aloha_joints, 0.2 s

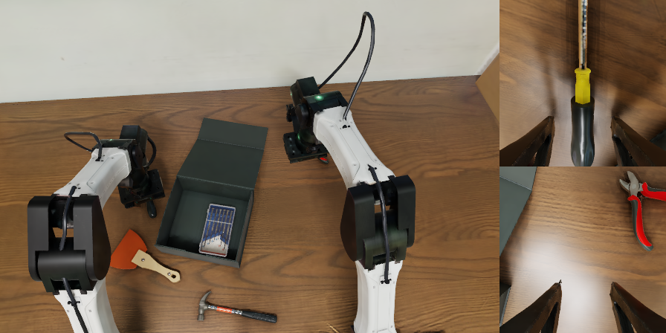R joints 9 127 112 -67 -1 0, 459 -174 98, 12 4 -99, 14 -99 -2, 43. L joints -4 124 89 -55 0 -19, 399 231 16, -2 0 -100, 28 -96 -1, 47. Camera 42 -17 870, 46 -3 -89, -7 -100 0
[-0.063, 2.168, 1.559, -0.959, 0.008, -0.334, 0.52, 0.162, 2.216, 1.958, -1.174, -0.017, 0.002, 0.48]

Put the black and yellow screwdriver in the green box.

[-0.063, 2.168, 1.559, -0.959, 0.008, -0.333, 0.51, 0.043, 2.332, 2.071, -1.128, -0.055, -0.319, 0.41]
